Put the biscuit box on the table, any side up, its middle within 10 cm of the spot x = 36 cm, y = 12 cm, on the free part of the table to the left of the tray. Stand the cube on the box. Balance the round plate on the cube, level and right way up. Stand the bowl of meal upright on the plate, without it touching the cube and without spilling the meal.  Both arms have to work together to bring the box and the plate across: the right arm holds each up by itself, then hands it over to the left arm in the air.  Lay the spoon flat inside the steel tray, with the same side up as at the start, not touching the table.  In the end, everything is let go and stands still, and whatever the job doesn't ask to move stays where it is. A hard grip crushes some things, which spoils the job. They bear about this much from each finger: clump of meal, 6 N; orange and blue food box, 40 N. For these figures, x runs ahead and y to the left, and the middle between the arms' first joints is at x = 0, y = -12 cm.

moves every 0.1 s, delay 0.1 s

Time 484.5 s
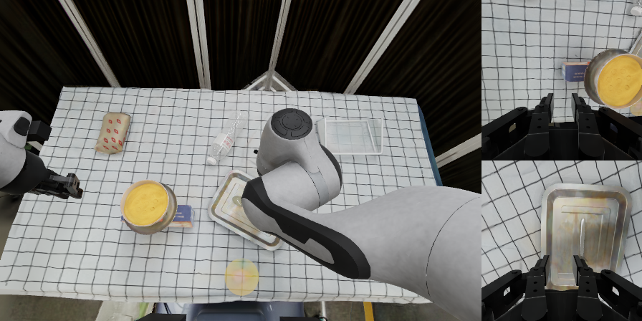C568 R525680305500600500457500410030e567550218 L415642287514599500599486499024e439546176

hold
hold
hold
hold
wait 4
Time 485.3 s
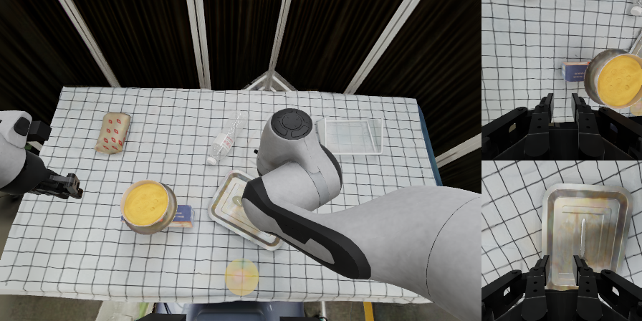C568 R525680305500600500457500410030e567550218 L415642287514599500599486499024e439546176

hold
hold
hold
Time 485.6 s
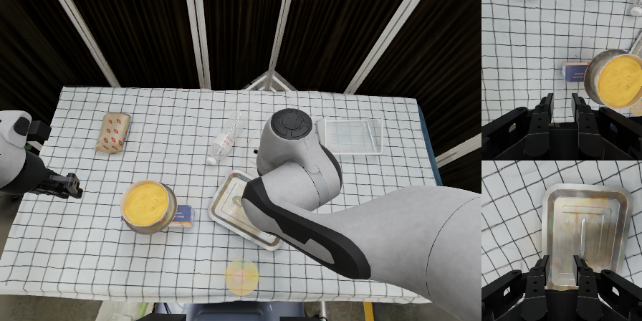C568 R525680305500600500457500410030e567550218 L414642287513599500599487499024e439546176

done
